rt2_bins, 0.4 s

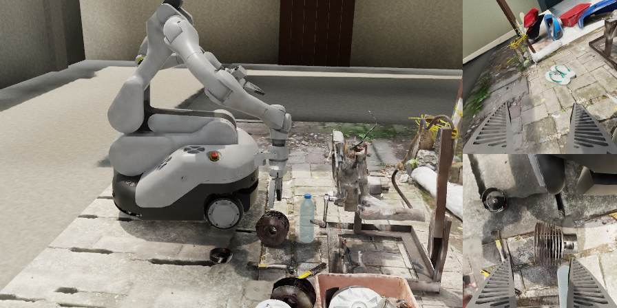R 401 -306 182, -3 -17 -99, 35 92 -17, 108. L 355 285 465, 80 3 -60, -28 -87 -41, 119. Base. Camera 241 -2120 1056, -1 94 -34, 100 1 0

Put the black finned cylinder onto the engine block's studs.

0 132 129 127 126 128 132 25 128 128 128 128 128 128 0 128 128 128
